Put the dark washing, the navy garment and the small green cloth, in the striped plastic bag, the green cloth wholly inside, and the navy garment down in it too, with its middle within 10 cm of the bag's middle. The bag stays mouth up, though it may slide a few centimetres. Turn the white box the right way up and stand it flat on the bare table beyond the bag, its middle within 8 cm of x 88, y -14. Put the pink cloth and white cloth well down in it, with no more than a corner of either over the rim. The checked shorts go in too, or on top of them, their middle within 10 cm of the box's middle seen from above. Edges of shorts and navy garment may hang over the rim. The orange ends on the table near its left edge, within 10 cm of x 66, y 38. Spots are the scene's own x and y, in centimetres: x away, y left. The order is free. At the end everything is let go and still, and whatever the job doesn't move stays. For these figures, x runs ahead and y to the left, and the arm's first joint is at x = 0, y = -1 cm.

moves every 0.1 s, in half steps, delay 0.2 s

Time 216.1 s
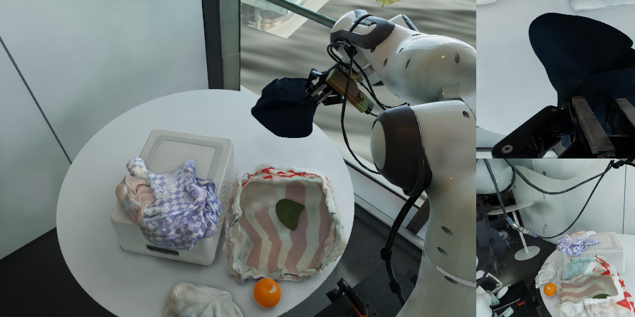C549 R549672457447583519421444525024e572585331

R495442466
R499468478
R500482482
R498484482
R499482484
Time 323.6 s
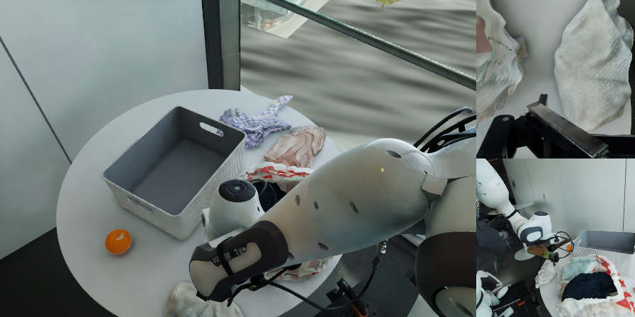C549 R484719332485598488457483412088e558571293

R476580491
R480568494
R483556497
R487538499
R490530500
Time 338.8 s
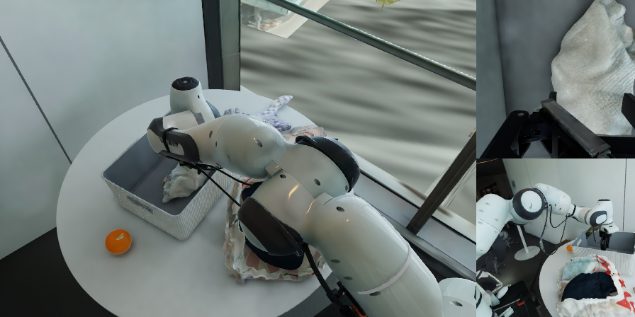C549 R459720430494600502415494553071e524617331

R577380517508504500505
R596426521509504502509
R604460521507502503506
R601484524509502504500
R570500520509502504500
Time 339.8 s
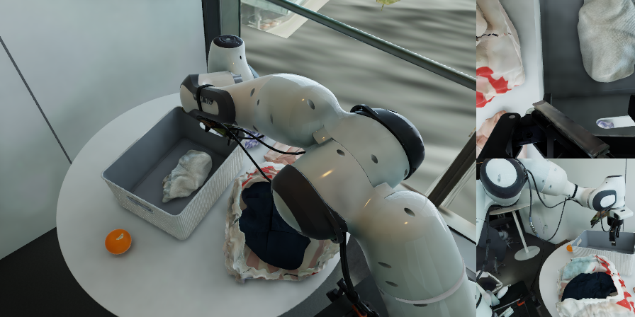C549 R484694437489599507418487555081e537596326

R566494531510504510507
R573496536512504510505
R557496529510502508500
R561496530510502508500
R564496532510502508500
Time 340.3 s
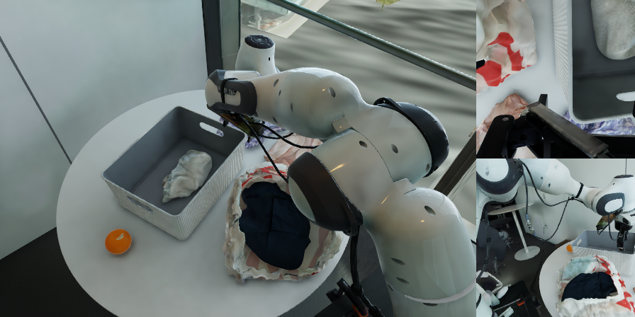C549 R500695442485598510420482557088e543592326

R573496538512504510500
R557496531509504506500
R560502533509504506500
R563506536510502508500
R572512540512502510500
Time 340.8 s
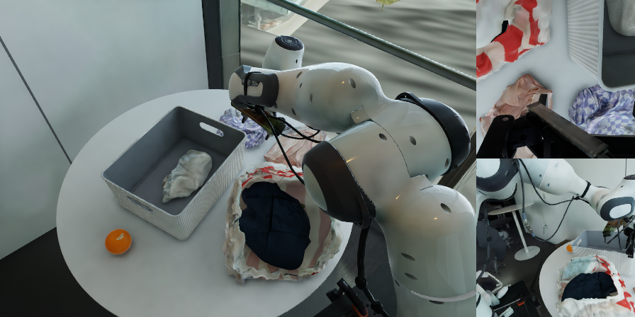C549 R512695445481597513422477558088e548590327

R556510535510502508500
R558516535509502506500
R557518537510502508500
R564524542512502508500
R550520537509502506500
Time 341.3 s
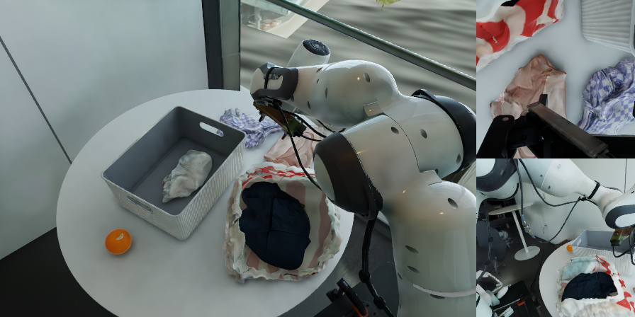C549 R525698449477596516424472558088e552590329

R558526541509504506500
R558532545511504506500
R567542549511504506500
R554538544509502502500
R559542547509504502500
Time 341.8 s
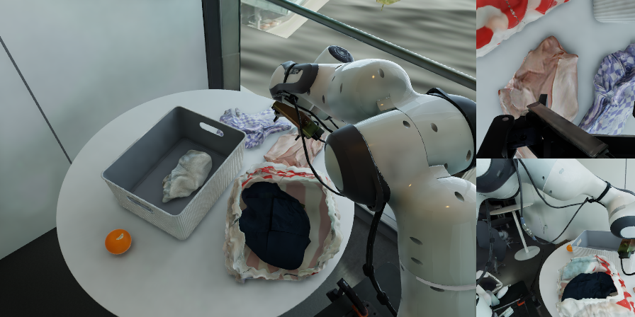C549 R537701452472594519426466558088e557590332

R560542553511504504500
R569546557511504506500e536538548
R556538552511502504500
R560538555509504504500
R557536558509504504500
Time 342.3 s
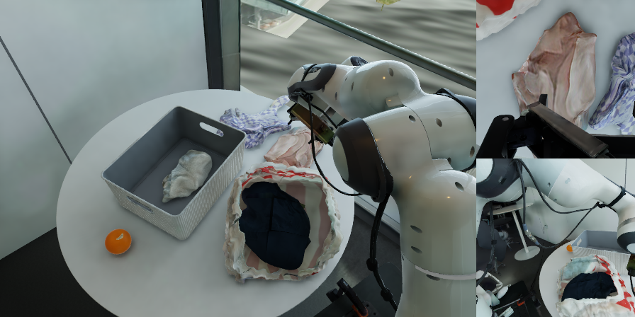C549 R549708455469593522428462559088e561593336

R555536560511504504500
R553536558509504504500
R540530553509502502500
R533528550508502500500
R524524546506502501500
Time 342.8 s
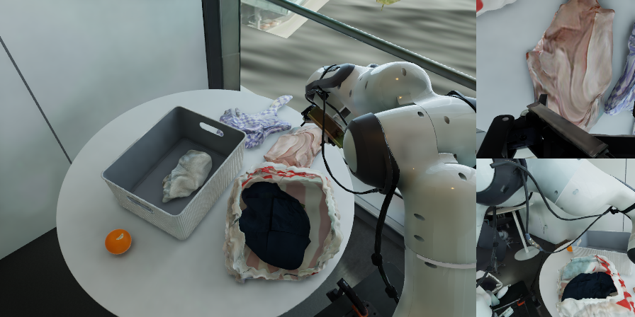C549 R560713458467591525431458559088e567596340

R521522545506502501500
R521520543506502501500
R523520540506502501500
R523520540506502501500
R520520539506502501500
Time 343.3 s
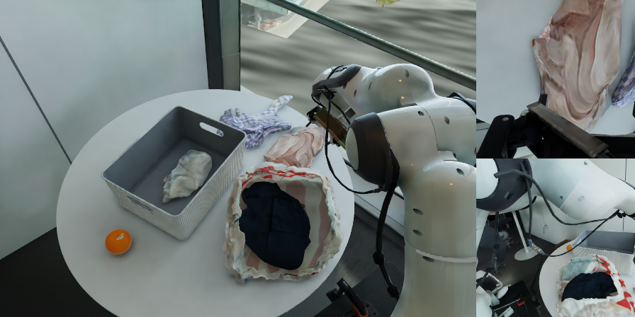C549 R564716461466590526431457558088e569598343

R520520539506502501500
R516518538
R512514536
R507512533
R505512532
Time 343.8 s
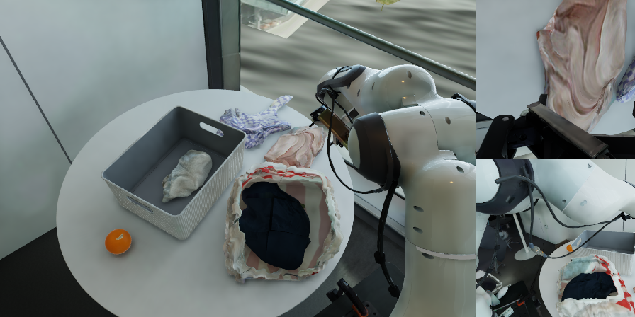C549 R567717462465590527432456558088e570599344

R505512532
R505512532
R506510529
R504510522
R503506514
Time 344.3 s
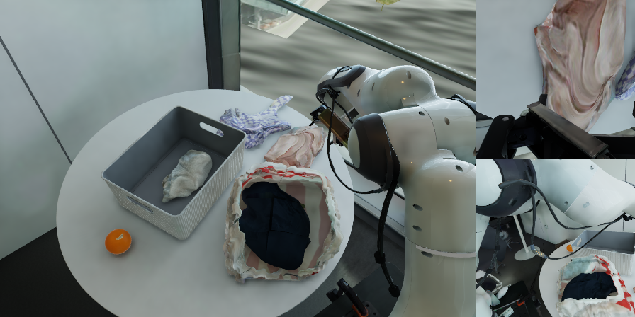C549 R567718464465589528432455558088e571601345

R501500506
hold
R500494498
R499496496
R499496494
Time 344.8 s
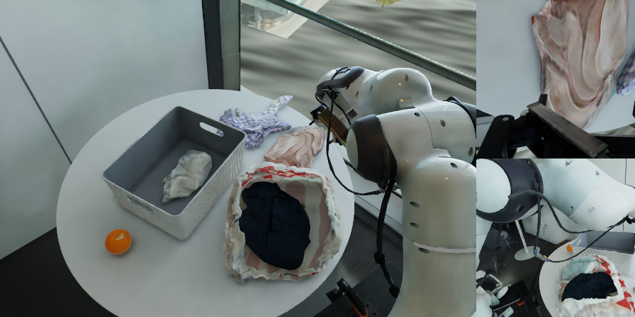C549 R568719467466589530432455558088e571603347

R499496494
R499496494
R499498494
R499498494
R499498494
R499498494
R499498494
R499498494
R499498494
R499498494
R499498496
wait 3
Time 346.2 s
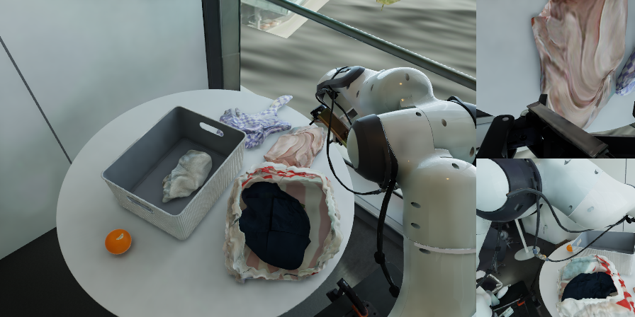C549 R568719466465589529432455558088e571602347

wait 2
R498524502500496500500
R497546507500490500500
R494570511500486500500
R495586517500486500500
R499576523500490502500
R500570531502494502500
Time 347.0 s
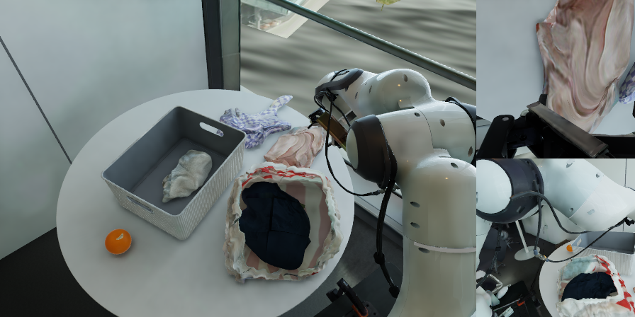C549 R566723464465589527430455555088e571604347

R501558533
R499550535
R499544533
R501540533
R502538530
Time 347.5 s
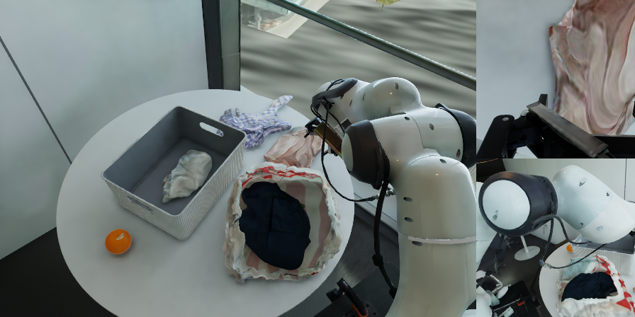C549 R565733465464590525428456554088e571610351

R504536528
R504534528
R503534526
R503530526
R503524526502498502460
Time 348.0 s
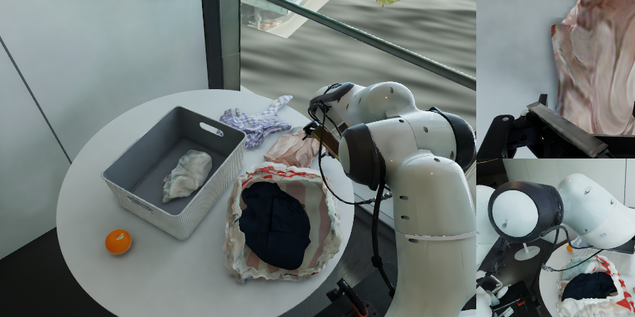C549 R564737466464590525428456554088e571614353

R505520524502498502460
R507516523502498502460
R506514521502498502460
R506514519502498502460
R503514516502498502460
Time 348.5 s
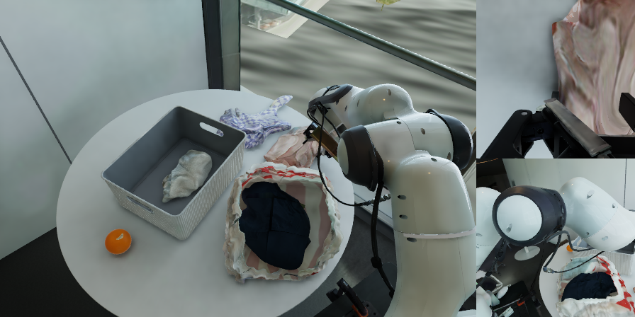C549 R564739467464590526428456553061e571615354

R500510512500498500460
R499506506500500500463
R496504501500500500472
R497504496498500500475
R497502495498500500476
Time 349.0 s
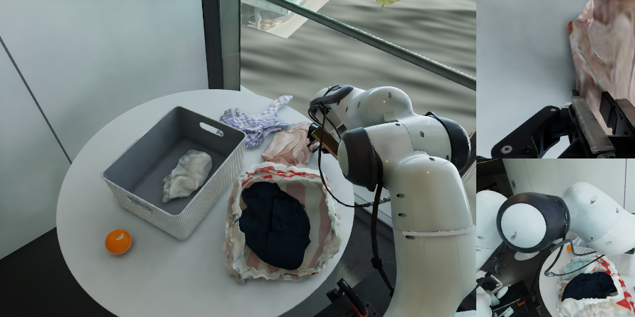C549 R565740470463589527428454552025e572618355

R499502494498500500476
R499502494
R499502494
R499502494
R499502494
R499502494
R499502494
R499502494
R499502494
R499502494
R499502494
R499502494
R499502494
R499472494
R499442494
R501394494
R503350495
R494320489
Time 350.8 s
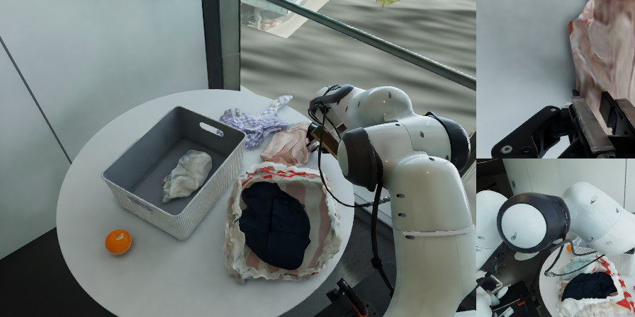C549 R564739470462589526428454552025e572617355

R494354483
R486356472
R468366462496502493490
R448360458496502493490
R423358453496500493490
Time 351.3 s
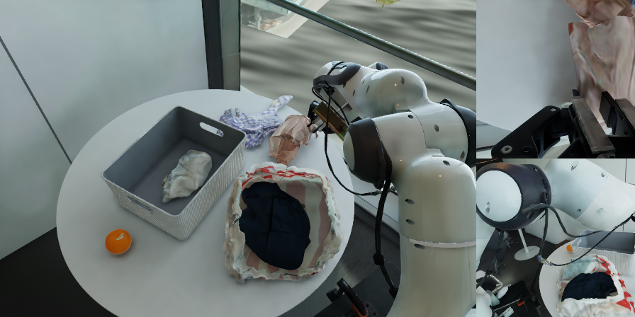C549 R561715471461588526428453551025e570606348

R406358448496500493490
R400364443496500493490
R400372443496502491490
R400376443496502493490
R401380445496502493490
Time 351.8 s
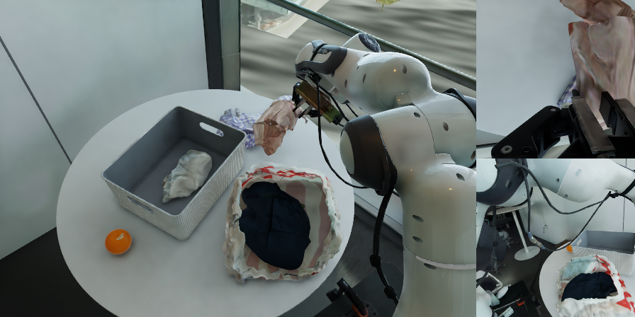C549 R544693467464590524426456551025e564595339

R412396451496502493490
R423412455498502492490
R433424461499504494490
R457442472499504496490
R454446473499504496490
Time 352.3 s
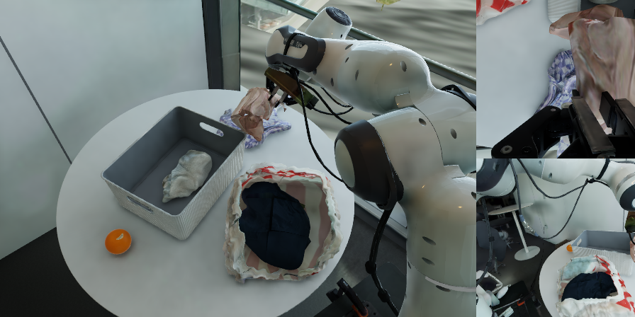C549 R523677459467592521423460551025e559588330

R447450472499502494490
R433448473499502494490
R443452479
R439458480
R437464480501502494490
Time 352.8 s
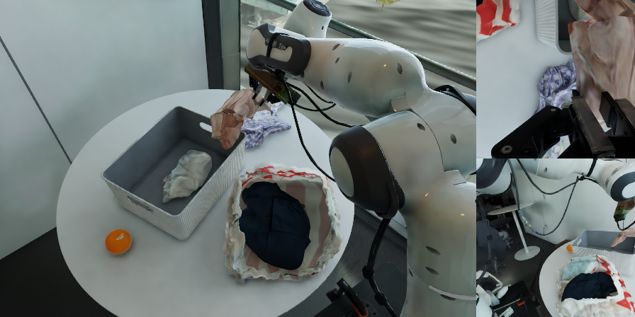C549 R511672454468593519422463551025e556586327

R428468478501502494490
R439470484501502494490
R434472485
R430478488501502494490
R422480488501502494490
